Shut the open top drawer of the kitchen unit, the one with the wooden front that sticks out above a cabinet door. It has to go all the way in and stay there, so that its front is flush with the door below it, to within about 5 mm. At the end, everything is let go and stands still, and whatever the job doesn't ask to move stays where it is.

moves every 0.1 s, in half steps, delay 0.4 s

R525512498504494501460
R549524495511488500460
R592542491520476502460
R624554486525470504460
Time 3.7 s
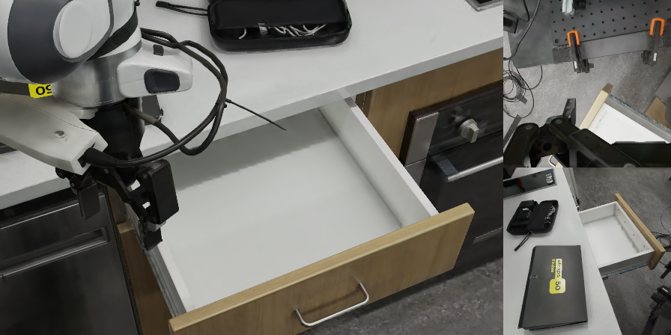C550 R472663363503596472420519557081e422564278

R649560483531464504460
R662562485534460505460
R671562490536456504460
R672562494534456505463
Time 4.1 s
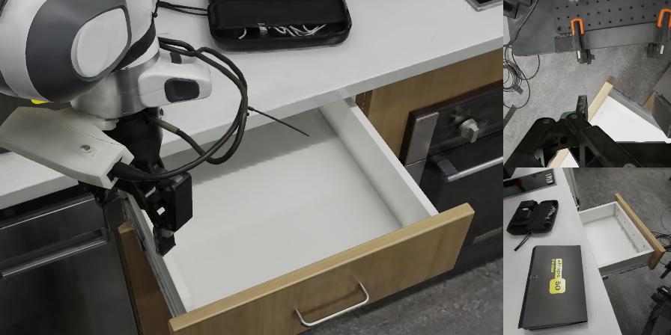C550 R479667364504597477416516552057e423564278

R675566502533454503472
R679570507530454502480
R679576519530456502489
R666578530529458503500
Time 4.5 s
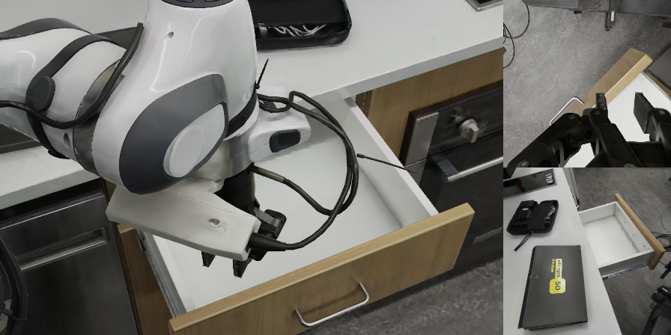C550 R502675362504600497407505537024e429562281

R635564527519468500500
R620566527514472497500
R600554530511476494500
R605564533513472495500
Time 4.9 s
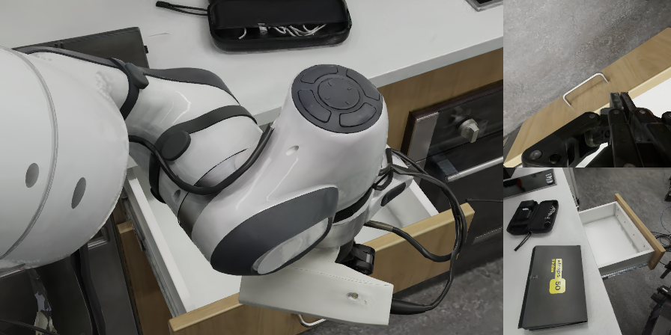C550 R525685362499598517401496516000e444559291

R592556527511476494500
R599582539516468497500
R603608552523462498500
R600636566528458501500
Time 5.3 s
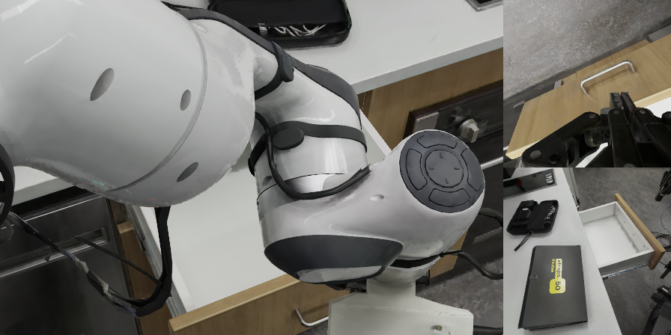C550 R540695367494595529400494501000e459560313

R594660573530454502500
R575664575530456502500
R560656579530460502500
R544622569526468501500
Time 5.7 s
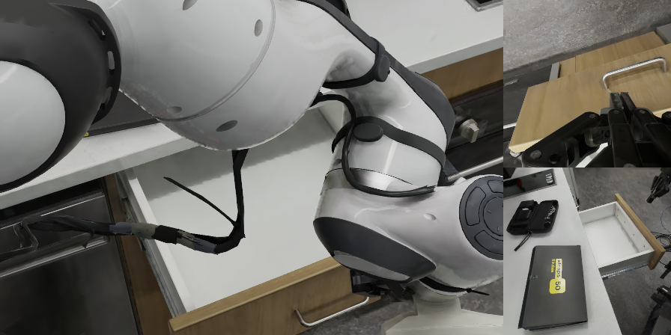C550 R550704372491592538401495487000e468567332

R536590559523476500500
R529548545516484498500
R526518531514492497500
R521498522510496499500
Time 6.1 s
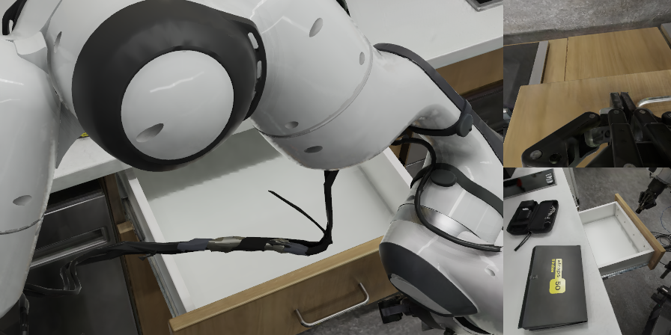C550 R558729381479586547407496464000e487586348

R517490517510498499500
R514488514508500499500
R510492511508500499500
R507494508506500500500
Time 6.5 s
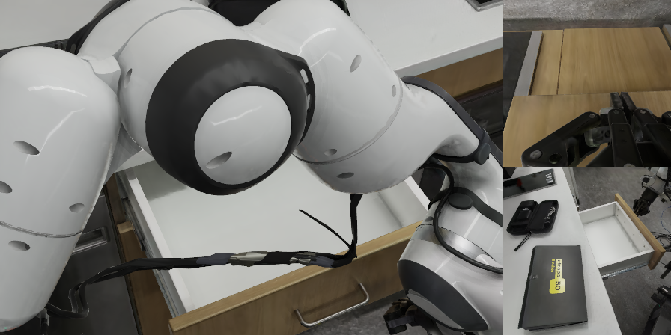C550 R560736385475584549409497458000e494595351

R504496505
hold
hold
hold
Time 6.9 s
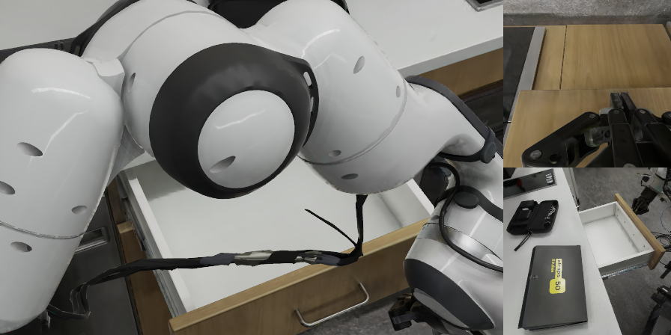C550 R561735386475583551409499458000e494595350

hold
hold
hold
hold
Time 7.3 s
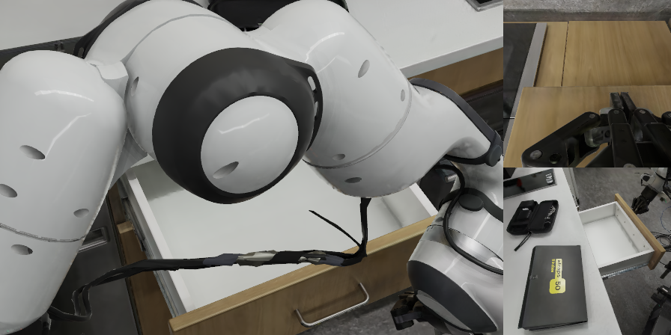C550 R562735387475582552409499458000e495595350

R493502515
R485502531
R479502543
R478502550
R473502562
R469500575495504498500
R459498593496504499500
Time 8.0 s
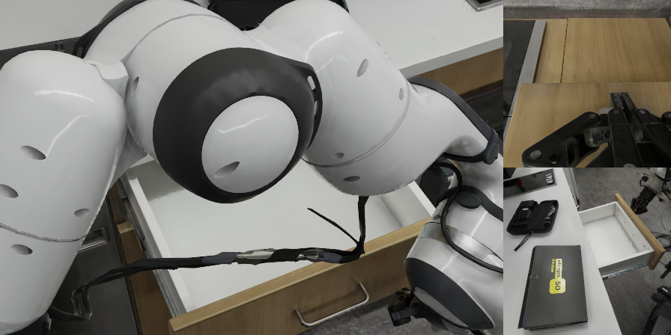C550 R560735389475581553409499457000e495595350

R449496614
R441494627
R438494630
R439492628
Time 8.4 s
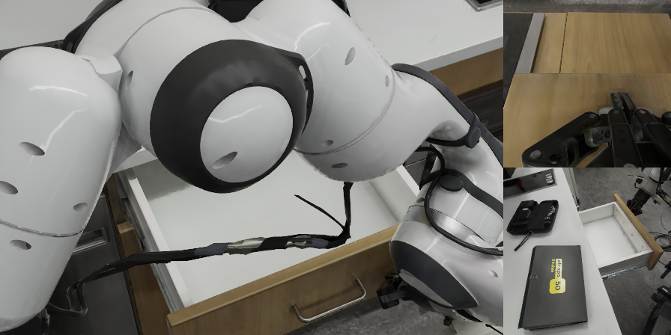C550 R557736397475581552410500457000e493596353

R442494624
R445494619
R447496619
R447498619
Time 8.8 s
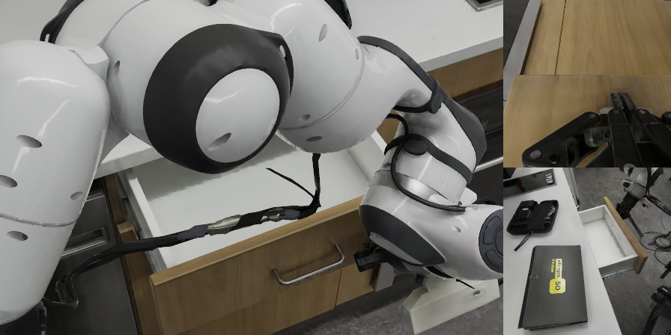C550 R550736412475582552410500457000e489596357

R447500621
R448500618
R452500615
R456500603
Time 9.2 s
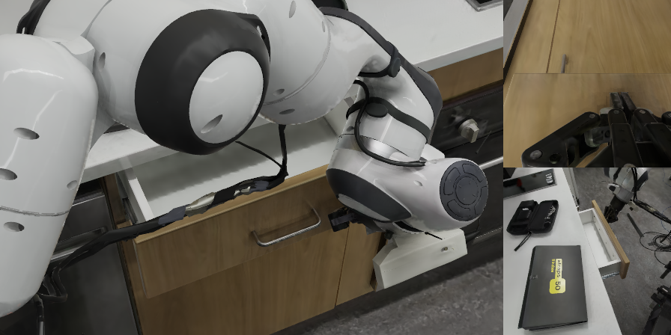C550 R543735428475582552410499457000e484597361

R463502592
R472502576
R478502563
R484502550
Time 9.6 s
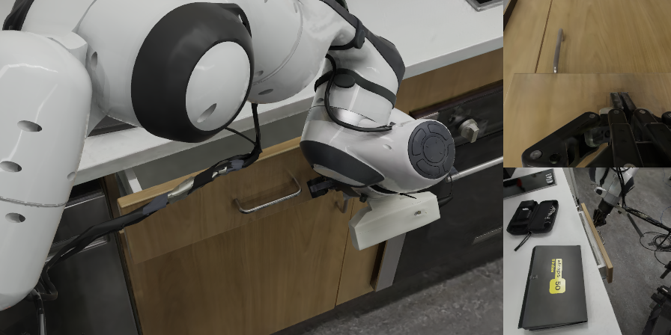C550 R536735443474582552410499457000e481599365

R487502541497506497500
R489502536497504497500
R491502533497504497500
R493502528
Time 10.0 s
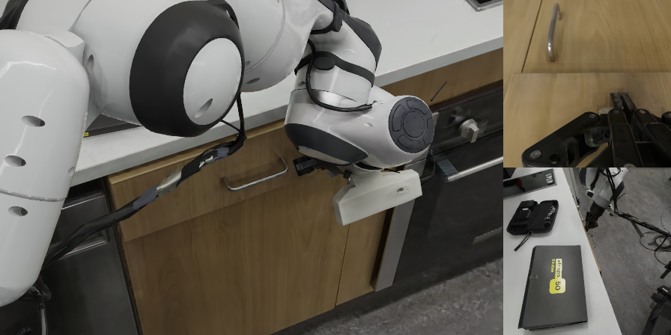C550 R531735453474581552410499457000e479602368

R493502524
R496502518
R497502516
R497502516
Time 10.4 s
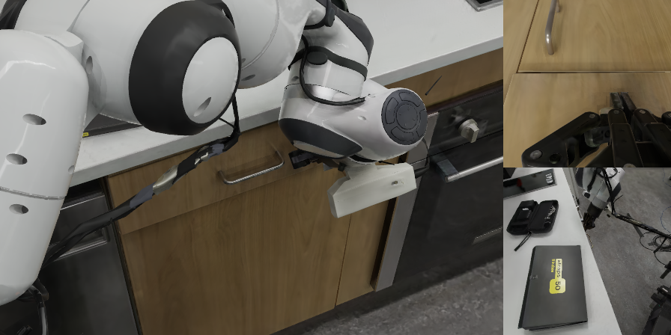C550 R530735456474581552410499457000e478603369

R497502516
R495502515
R496502512
R496502508
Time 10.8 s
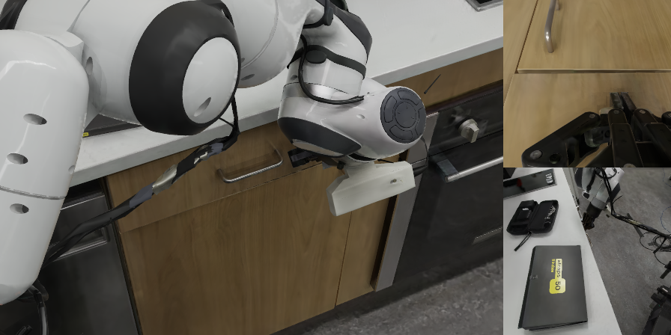C550 R530735456474581552410499457000e478603370

hold
hold
hold
hold
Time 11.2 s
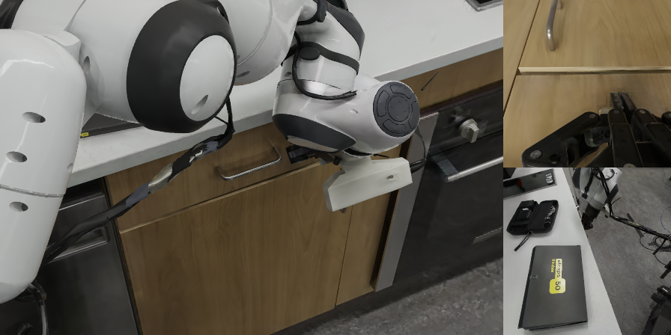C550 R530735458476582552409500459000e477603370

R497498503
R497498503
R497498503
R497498503
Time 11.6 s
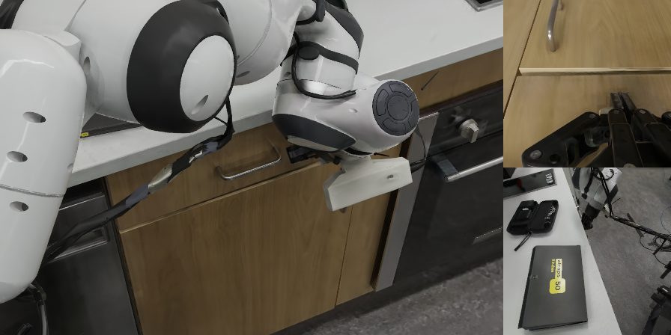C550 R530735458476582552409500459000e477603370

R497498503
R496498501
R507496483
R514494463
R529484432501500502540
R542474402501500502540
R550456378501498502540
R547440362501496502540
R534428373501496502540
R519424387501496502540
R501442413501496502540
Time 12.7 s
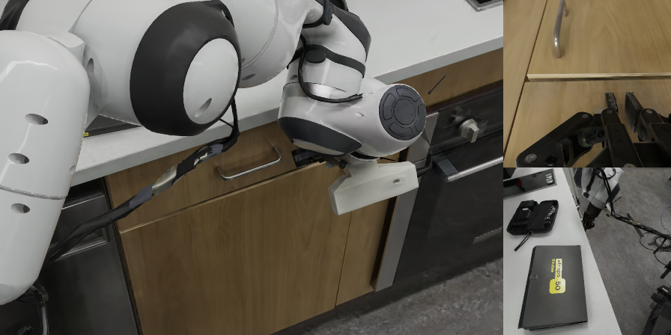C550 R535735453477582552408500460018e479602368

R489462432501496502539
R483480445500494500531
R484490448498494501523
R487492452498494501515
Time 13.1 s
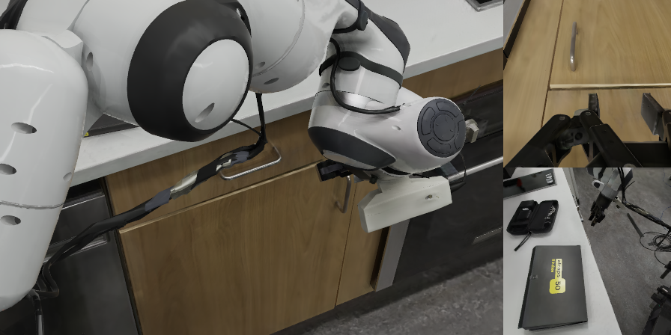C550 R541727443477582552408500461046e481596363

R488490453498496501507
R489490457
R492494465
R491498475
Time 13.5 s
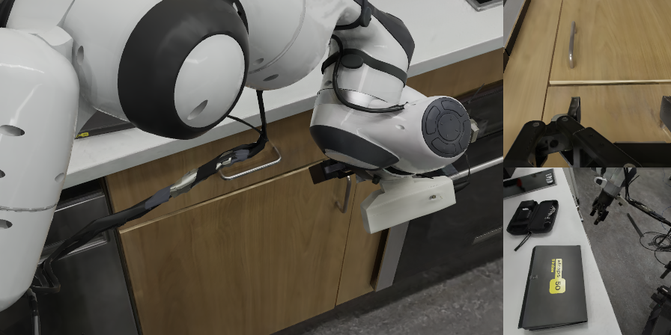C550 R541725441477582552408500460077e480593361

R493504487
R497506497
R501506502
R504504505
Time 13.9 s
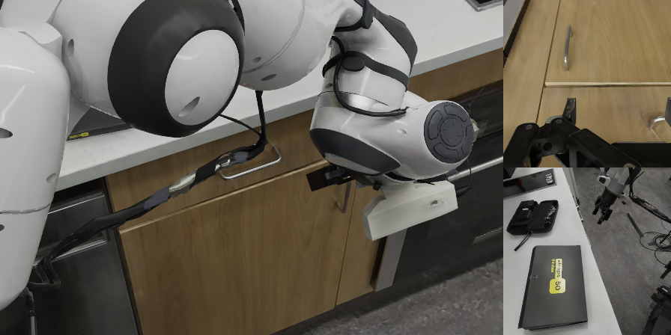C550 R540723437476582552409500459081e480591360

R504504505
R504504505
R504504505
R504504505
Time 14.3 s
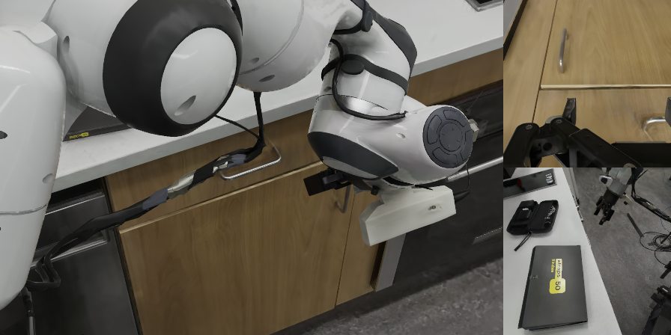C550 R539723435476582552409499459081e479590359

R504504505
R504504505
R504504505
R504504505
R504504505
R503504503
R501504504
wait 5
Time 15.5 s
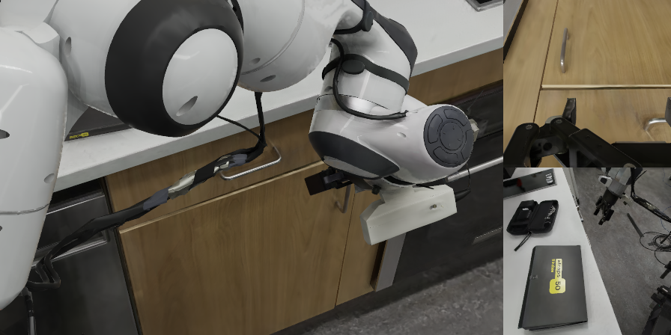C550 R540724436476582551409500458081e480590359

hold
hold
hold
hold
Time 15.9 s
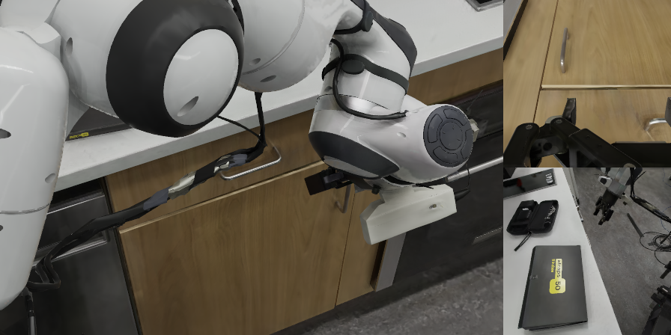C550 R540724436476582551409500458081e480590360

done
